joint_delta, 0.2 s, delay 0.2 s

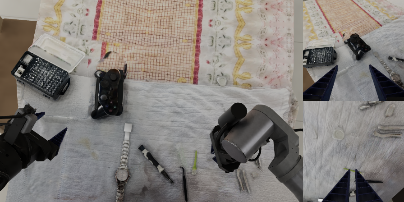R joints -38 -47 38 -107 -59 91 32, 316 -171 59, -1 6 -100, -94 -33 -1, 13. L joints 22 40 21 -142 61 59 104, 335 259 205, 71 -38 -60, -48 -88 -1, 70. Camera 147 -8 1104, 29 3 -96, 10 -100 0

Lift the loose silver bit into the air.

R468508549487517511497501 L500500500500500500500499
